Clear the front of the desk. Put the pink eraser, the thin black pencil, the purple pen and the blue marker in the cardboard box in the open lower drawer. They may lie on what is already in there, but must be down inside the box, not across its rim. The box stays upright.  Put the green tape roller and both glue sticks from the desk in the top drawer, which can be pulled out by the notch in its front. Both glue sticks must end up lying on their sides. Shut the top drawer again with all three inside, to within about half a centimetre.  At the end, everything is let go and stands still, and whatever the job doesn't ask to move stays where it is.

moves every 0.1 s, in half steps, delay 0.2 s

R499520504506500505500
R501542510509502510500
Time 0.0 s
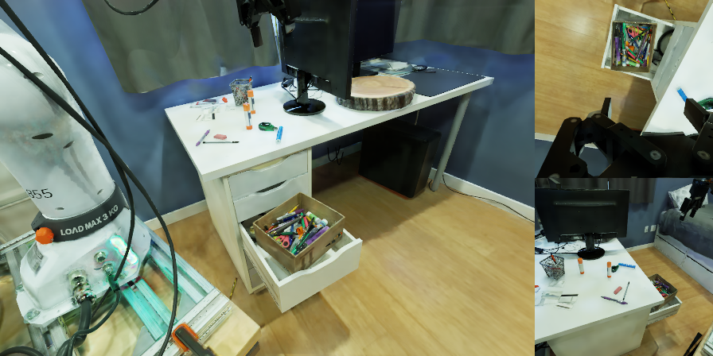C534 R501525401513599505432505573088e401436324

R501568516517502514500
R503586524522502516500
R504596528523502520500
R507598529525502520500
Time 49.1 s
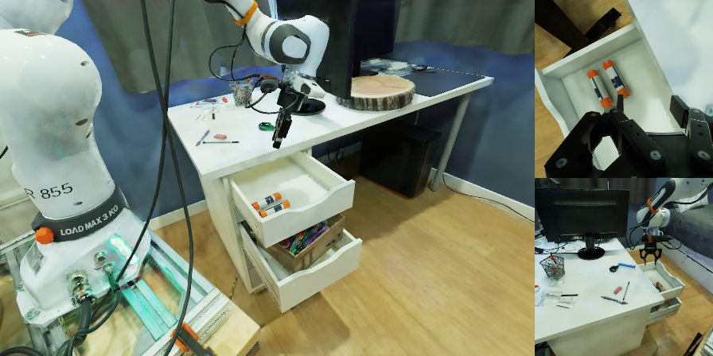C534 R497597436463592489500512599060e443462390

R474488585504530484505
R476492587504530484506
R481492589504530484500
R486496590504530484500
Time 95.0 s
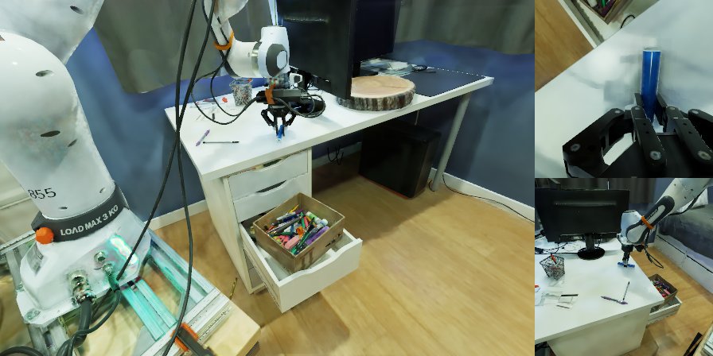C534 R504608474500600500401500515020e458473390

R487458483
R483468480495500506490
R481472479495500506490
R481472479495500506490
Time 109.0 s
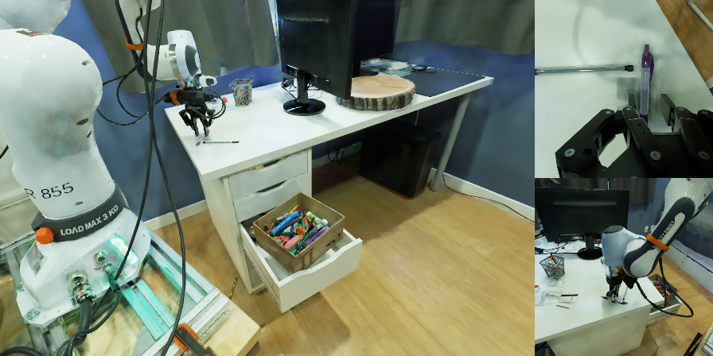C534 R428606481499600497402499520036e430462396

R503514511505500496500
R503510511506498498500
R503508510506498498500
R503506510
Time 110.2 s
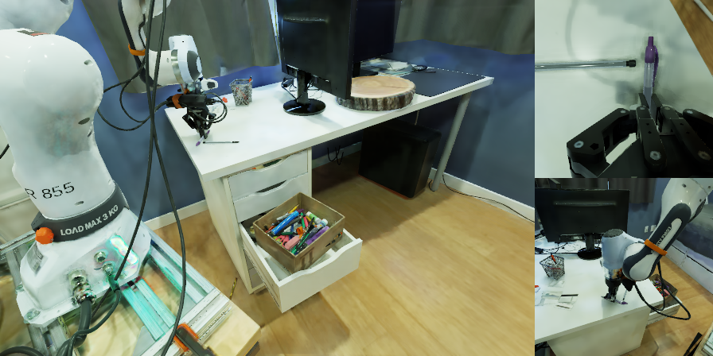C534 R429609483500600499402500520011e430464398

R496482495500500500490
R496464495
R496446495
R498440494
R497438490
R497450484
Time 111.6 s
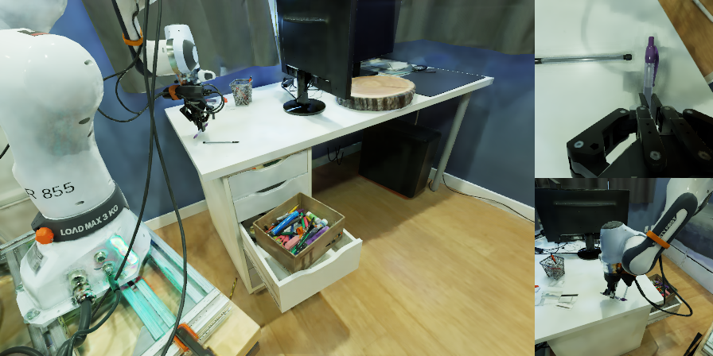C534 R428601484500600500402500521011e429460395

hold
R501506502
R499504504
R498504507
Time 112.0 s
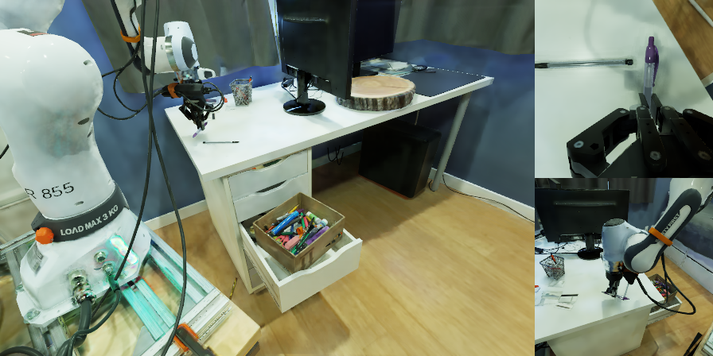C534 R428600482500600499402500520011e429459393

R498504507
R500504506
R500504506
R500504506
R500504506
R516504491502504499490
R530504476502508499490
R551504455502512499490
R565502438502516499490
R572496426502518499490
R572488422502518499490
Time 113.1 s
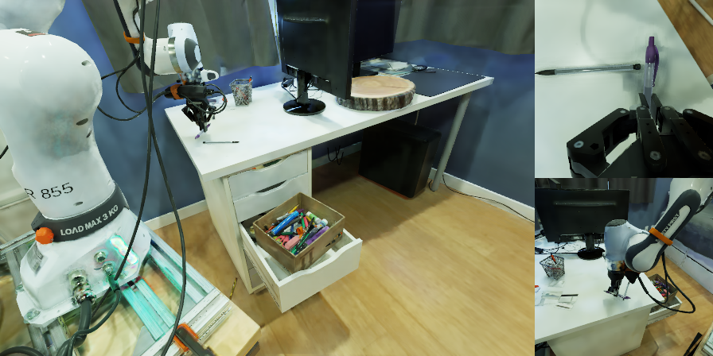C534 R432601479499600499403499524011e430458392

R571484418503516497490
R569482418503516497490
R567484417503516497490
R565484418503516497490
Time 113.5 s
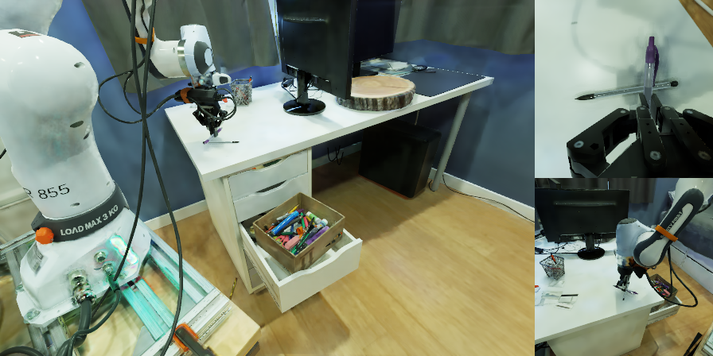C534 R444602470499600498406499533011e434456388

R565484420503516497490
R565484420504518499490
R565486420504518499490
R565486420503516497490
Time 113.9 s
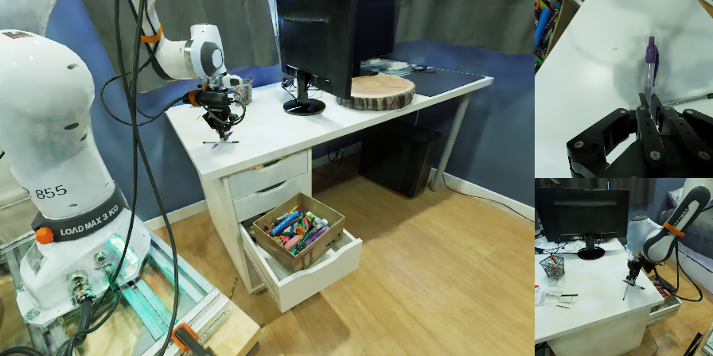C534 R454602459499600498409500541011e436452383

R565486420503516497490
R564486422503516497490
R564486422503516497490
R565486424503518497490
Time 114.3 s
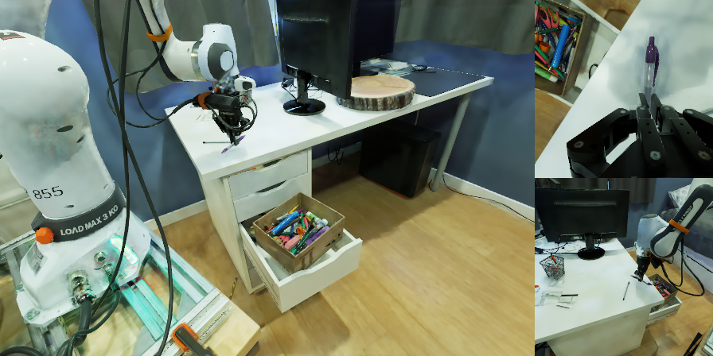C534 R465602448499600498413500549010e438450378

R565486424503518497490
R565488424503516497490
R565492424503516497490
R563498425503518497490
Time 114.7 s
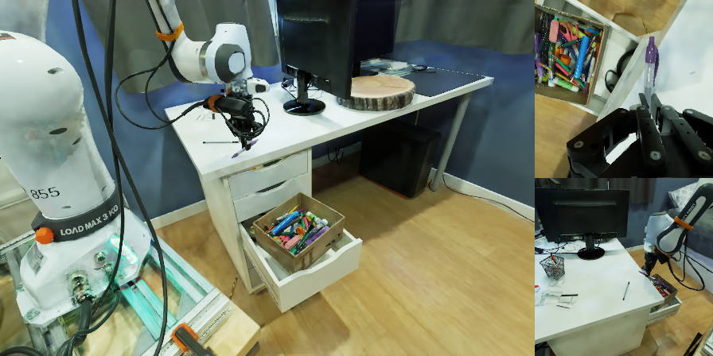C534 R476602438499600499418500557011e440448374

R562508429503520497490
R561518431503520497490
R558534436502520499490
R555548441502520499490
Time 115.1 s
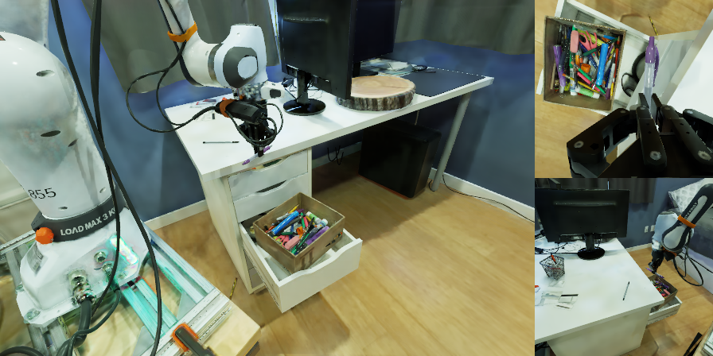C534 R486603427499600499424500565011e444448371

R550568451502520499490
R548580458501520498490
R543592468501518498490
R542598479501518498490
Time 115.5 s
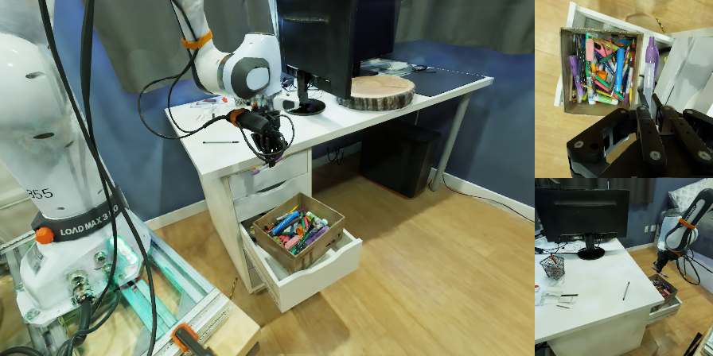C534 R494608418499600499432500573011e449450371

R540602486501518498490
R541606490501520498490
R539606490501520498490
R541608490501522498490
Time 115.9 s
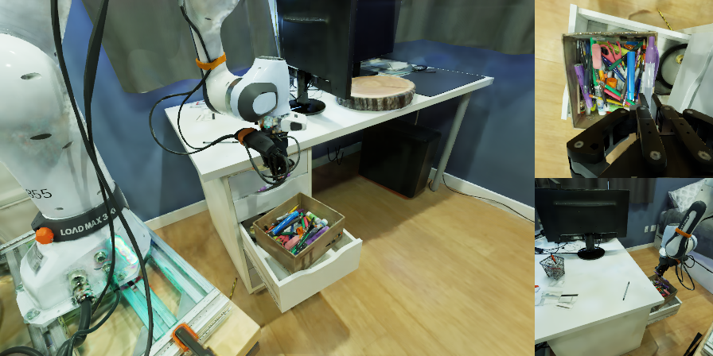C534 R498621413499600499438500578011e457458375

R539608490501522498490
R541608490501522498490
R538608493501520496490
R532606496501518496490
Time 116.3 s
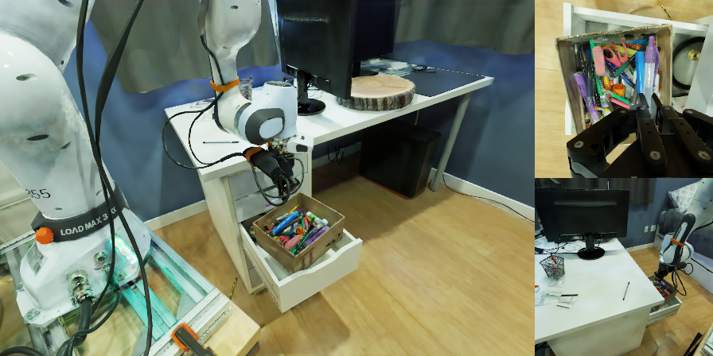C534 R502635410498600500445499584011e465469379

R525582501501512496490
R522574504501508496490
R520564504501506496490
R518558505501504496490
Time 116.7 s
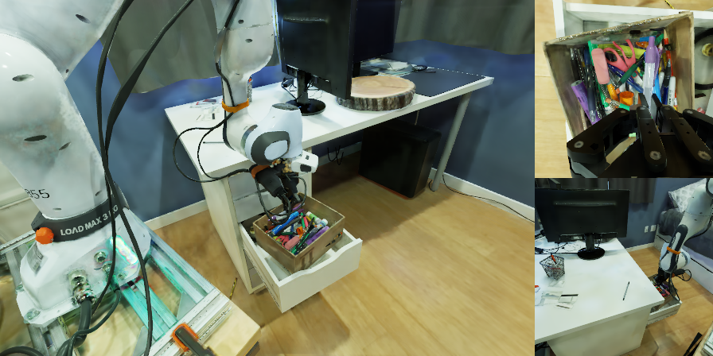C534 R504648408498600499451500587011e471481382

R518554505501504496490
R516548504
R516540504503504495490
R515534502503504495490
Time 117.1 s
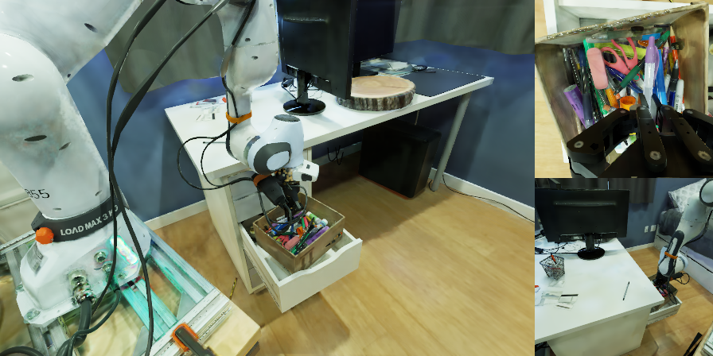C534 R505655408498600499451500587011e474488384

R513530502
R511528503
R512528505
R510524505
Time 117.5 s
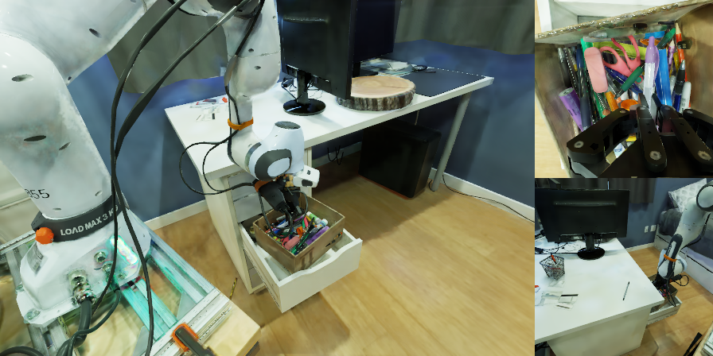C534 R505659408498600499452500588011e475492385

R510518505501502498516
R510514505501502498516
R510510505501502498516
R507508504501502498507
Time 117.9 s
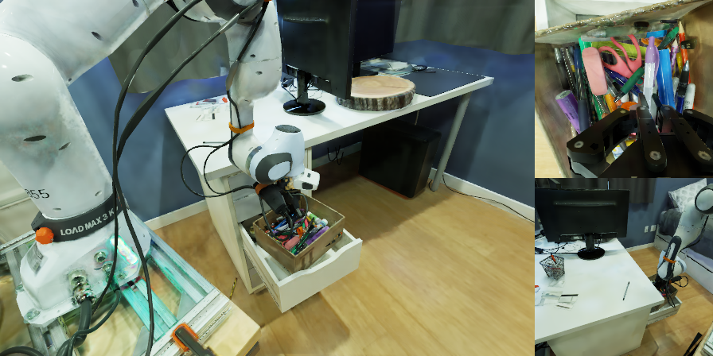C534 R506662408498600499452500588015e475494385

R507508502
R505508503
R504506501
R502504501
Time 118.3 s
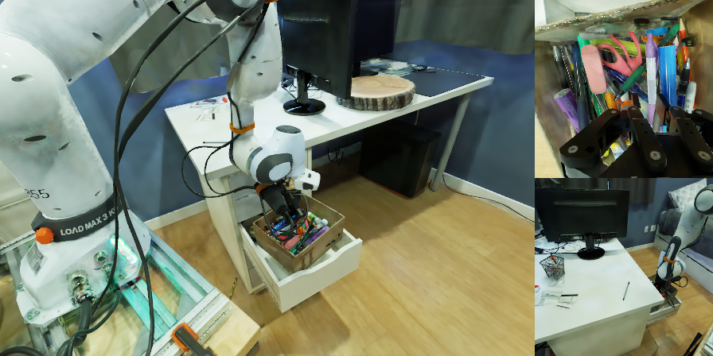C534 R506662408499600500452500588027e476495385

hold
hold
hold
hold
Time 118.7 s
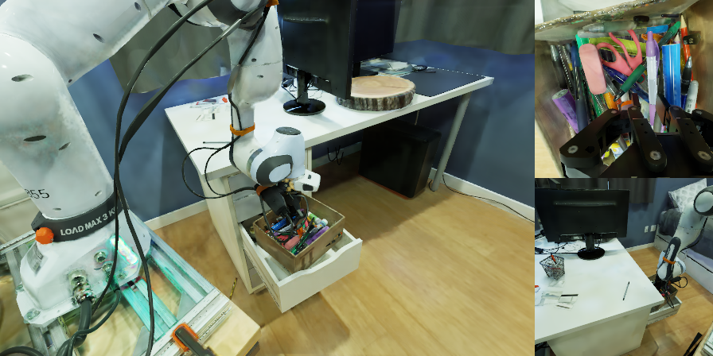C534 R507663409499600500453499588027e476496385

hold
R499476498
R499456498
R496414501500502500500
R490374501
R473340502499510502500
R455322503497516503500
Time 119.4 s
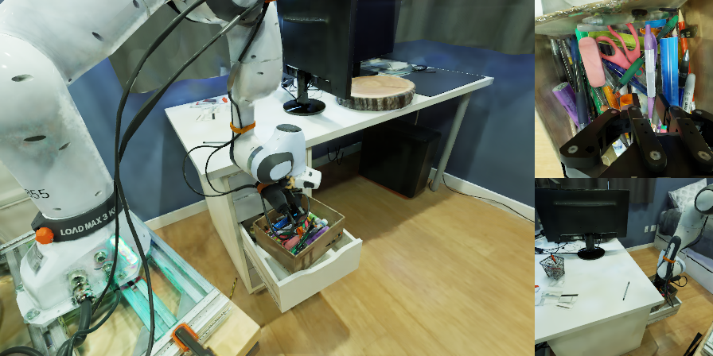C534 R508660410501600501453499588027e475493385

R449360499495512506500
R439360500494514506500
R435360499494518506500
R434348501495524506500
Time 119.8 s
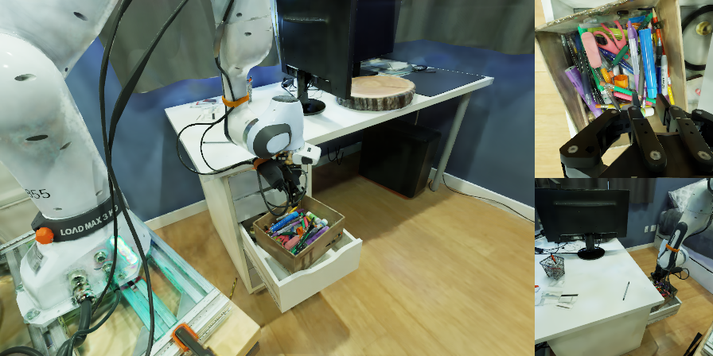C534 R508641414502600503458498591027e468476382

R432334504495524506500
R441370497495518506500
R434376503497520505500
R428380509498522507500
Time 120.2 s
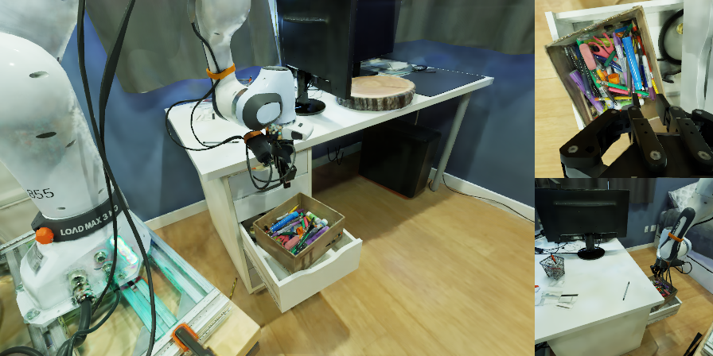C534 R503622418502600502467499594027e457462379

R420394518498524507505
R416402527498522507505
R412420533498520507500
R412436535497520505500
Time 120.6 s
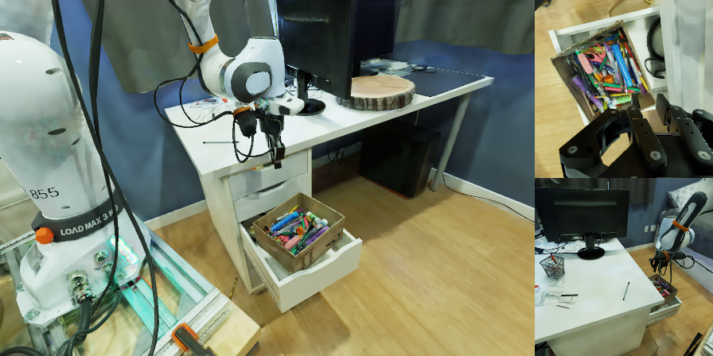C534 R497607422502600501476499597030e446451375

R413454537497518505500
R415466538497518505500
R418476540495516506500
R420482541495516506500
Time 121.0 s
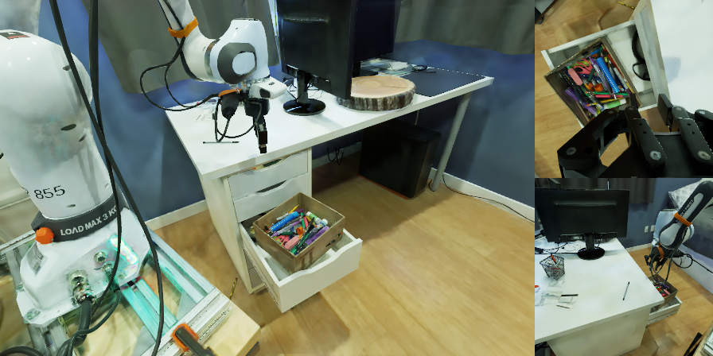C534 R486599432502600502486498599032e438447373

R422486547495514504500
R426488552495514504500
R426492554495514504500
R427496556495514504500
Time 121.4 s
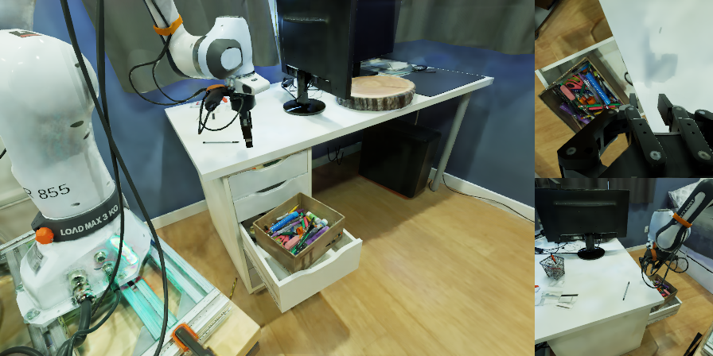C534 R476598440501600502494498600032e433446375

R429500557495514504500
R430504559495514504500
R431506561495514504504
R434508558493514504500
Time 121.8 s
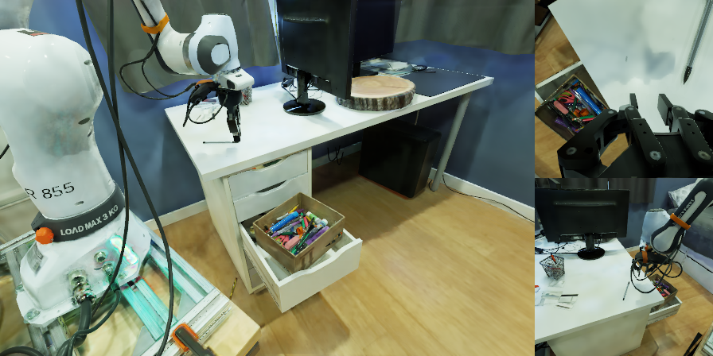C534 R466596450501600503502497600032e429447377

R450508540493510504500
R456508534493508504500
R461506529492508502500
R463506528492506502500
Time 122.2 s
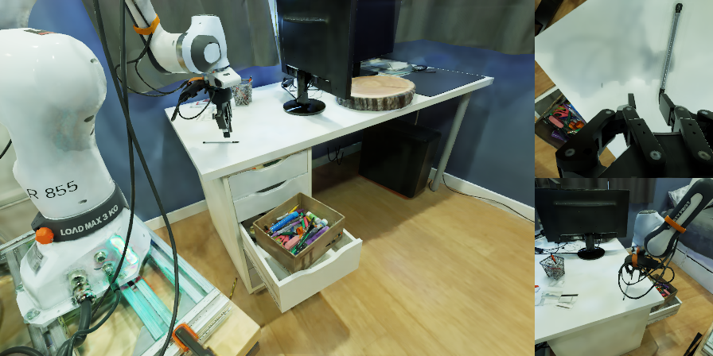C534 R457597458501600503508497600036e427448381

R464504526494506502500
R471504515495504504500
R476504509495502504500
R479504506493502504500
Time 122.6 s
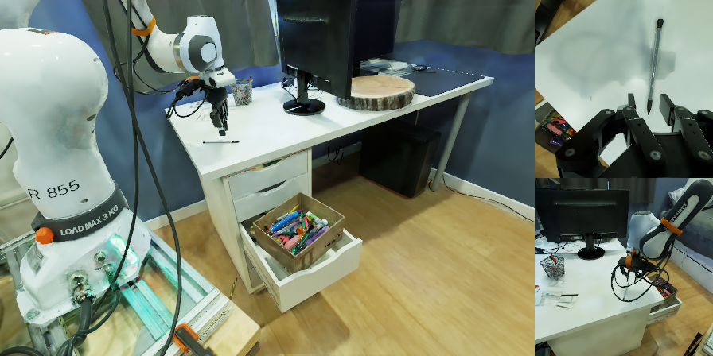C534 R453597463501600503512497599036e425450383

R477502507492502502500
R474502510492502502500
R472502511494502502500
R474502510494502502500
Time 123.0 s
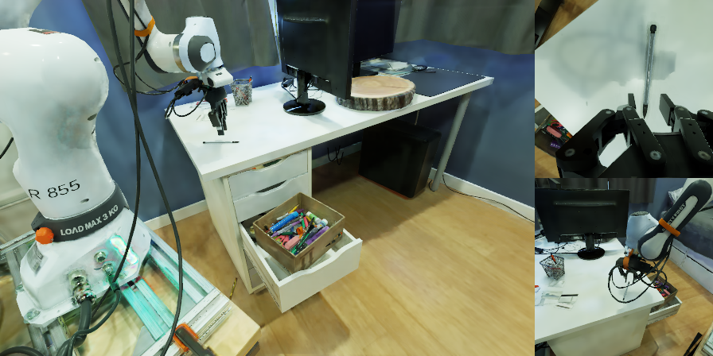C534 R452597465501600503513497599036e425451385

R480502504494502502500
R485502498492502502500
R490502495492500502500
R491502492492500502500
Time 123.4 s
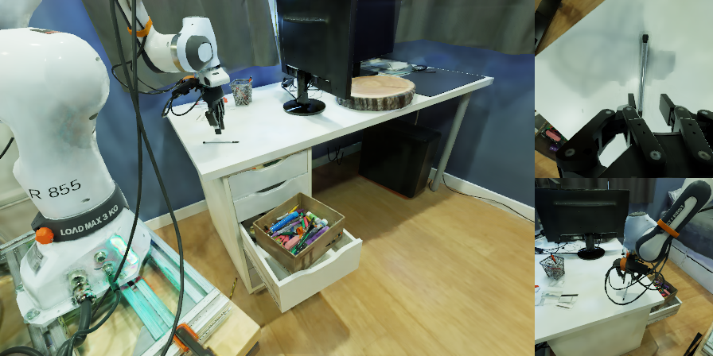C534 R449597468501600503515497599036e424451385

R491502492494498502500
R491502492494498502500
R492500494
R493500498
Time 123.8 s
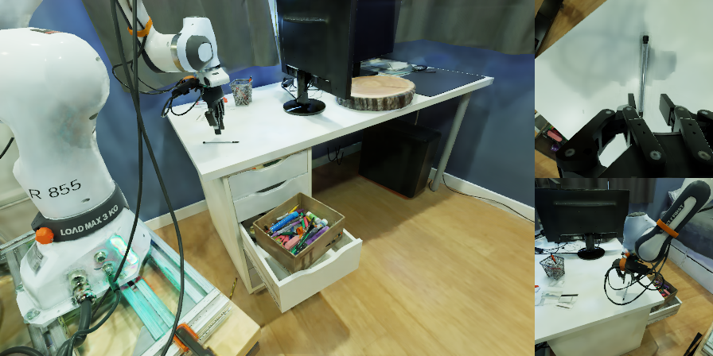C534 R449597467501600502515498599036e424451386

hold
hold
hold
hold
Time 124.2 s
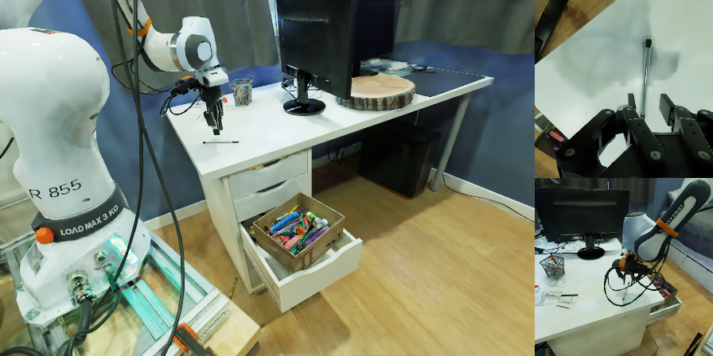C534 R448597467500600500514500599036e424451386

hold
R501516504500502500500
R498532509
R497546511500504500500
R498554515
R498552515
R498546515504504501500
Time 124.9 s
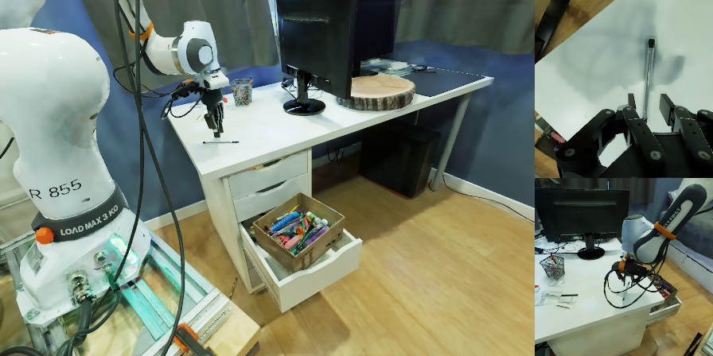C534 R448601467500600498515502599036e424453388

R498534515506504500500
R496524514507504502500
R496516514507504502500
R493512512507504502500
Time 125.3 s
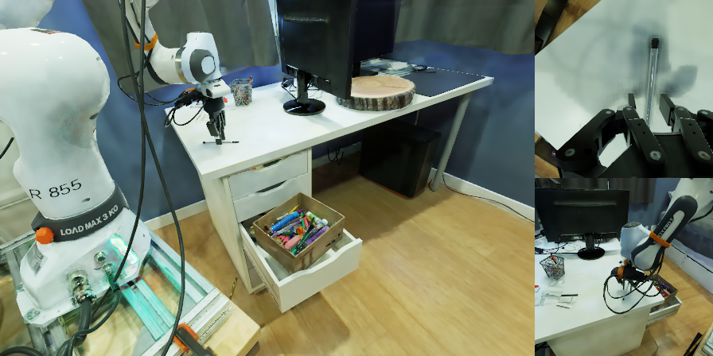C534 R448608467501600497515502599036e424457392

R493510512507504502500
R493508512507504502500
R493506511507504502500
R493506511505504503500
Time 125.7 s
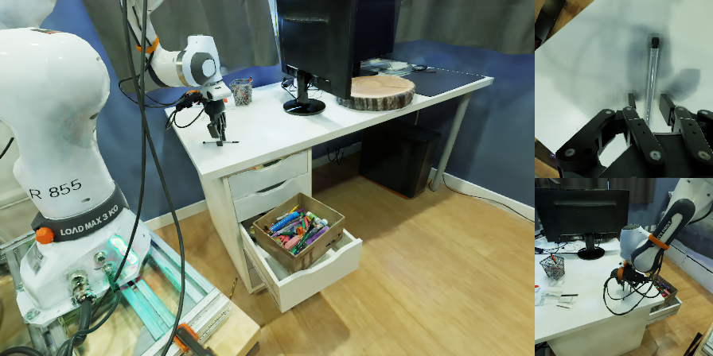C534 R448609467501600498515502599036e425458394

R492506509505504503465
R492506509505504503465
R492506507505504503468
R494506500503502503478
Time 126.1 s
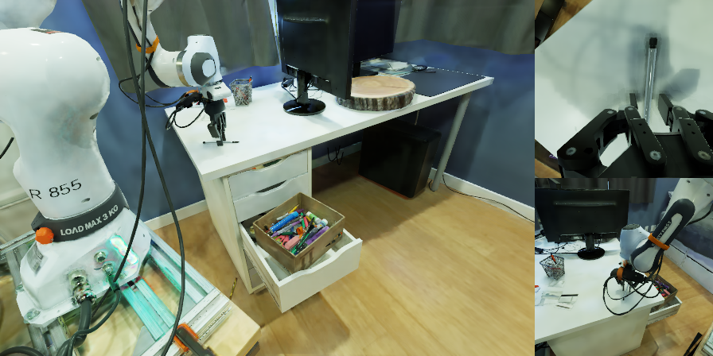C534 R448609468501600499515501599028e425458394

R497506497501500502487
R498506494501500502493
R498494494500500500493
R498482492500500500493
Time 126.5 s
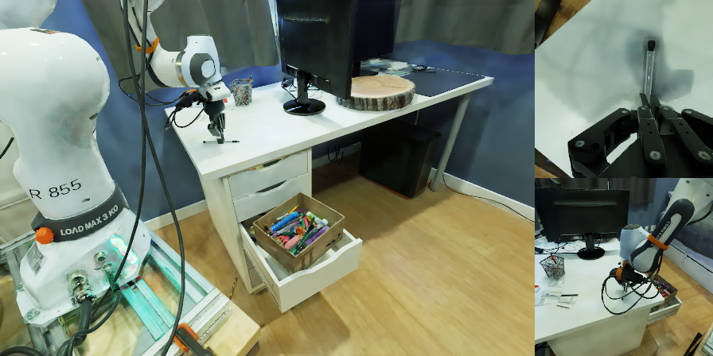C534 R448609469500600500517500599008e425458394

R498464492
R498446492
R498438492
R497434490
R496444487
R497456482
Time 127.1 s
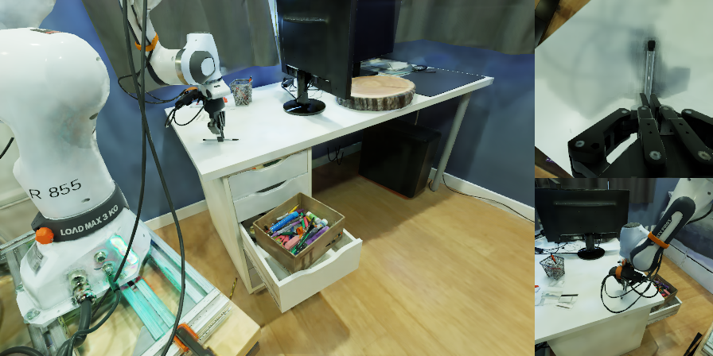C534 R448607470500600502517498599008e425458393

R497466478
R497472478
R497472478
R499472482
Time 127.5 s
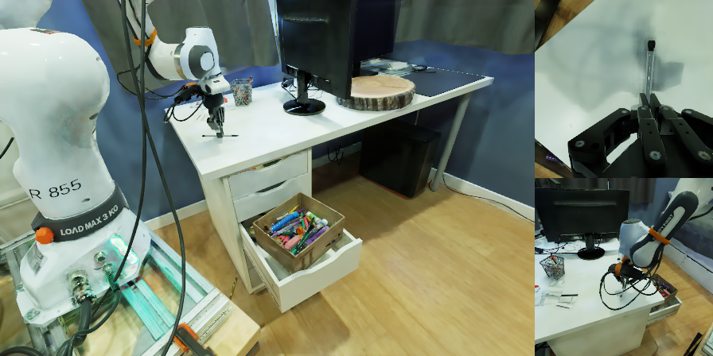C534 R448604471500600502517498599008e424456391

R500478487
R502486491
R503496495
R502504499
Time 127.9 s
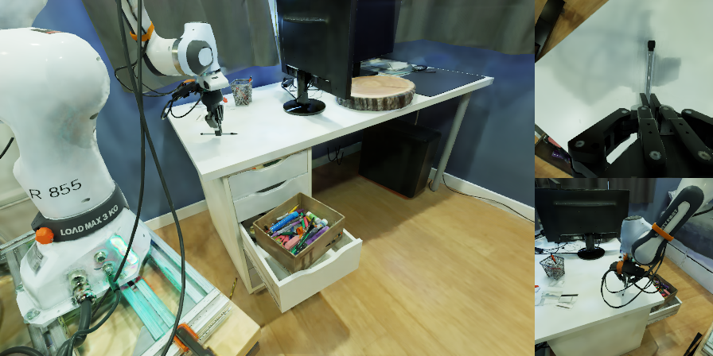C534 R447600469500600501517499598008e424454389

R502508501
R503508503
R504506505
R504506505
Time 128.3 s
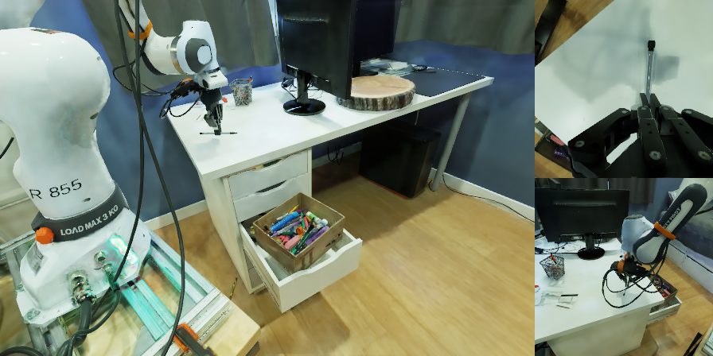C534 R447600468500600500517500599008e423453388

R502506506
R502506506
R502506506
R502506506
R502504508
R502502508
R502502508
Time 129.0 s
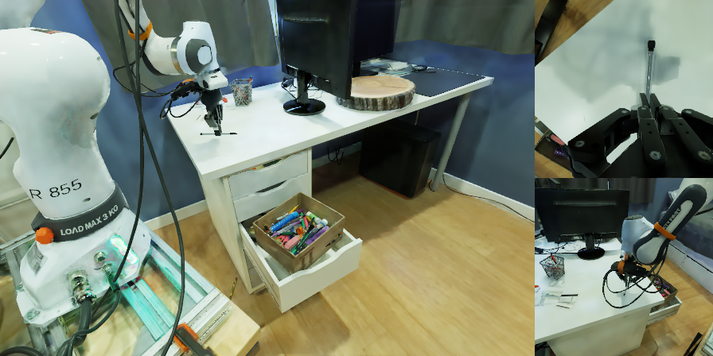C534 R447600467500600500517500599008e423453388

R517500493500496500493
R532500474501492502493
R551500453501488502493
R564500435501484502493
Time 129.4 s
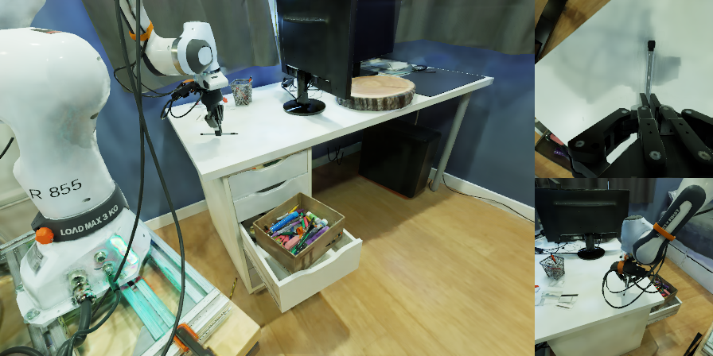C534 R448600468500600500517500599008e424453388

R568498421502482501493
R564492416502482501493
R559486413502480501493
R555480414502480501493
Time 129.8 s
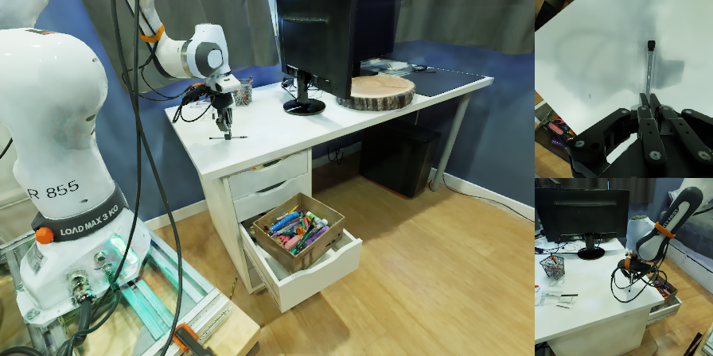C534 R458603461500600499511501599008e428453387

R555476414502480501493
R555476414502480501493
R555478412504480501493
R555480412504480501493
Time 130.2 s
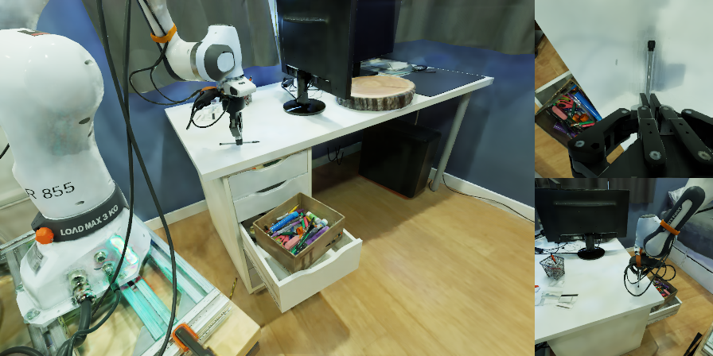C534 R469603450500600499503501600008e432451383

R555482412504480501493
R555482414502480501493
R554488417502480501493
R552492417502478501493
